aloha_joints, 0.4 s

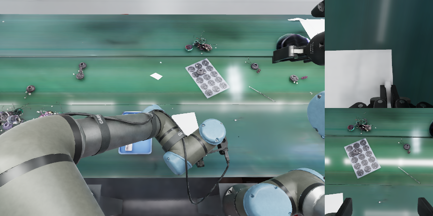R joints -72 -54 -112 -78 83 15, 375 -372 433, 49 1 -87, 2 -100 0, 88. L joints -142 -108 -120 -43 91 29, 194 -147 26, -1 0 -100, -99 -15 1, 9. Camera -2 2 872, 45 -1 -89, -1 -100 1
[-2.486, -1.878, -2.099, -0.754, 1.591, 0.500, 0.10, -1.257, -0.940, -1.948, -1.353, 1.456, 0.253, 1.00]

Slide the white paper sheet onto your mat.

[-2.499, -1.874, -2.107, -0.749, 1.591, 0.486, 0.00, -1.257, -0.940, -1.948, -1.353, 1.456, 0.253, 1.00]
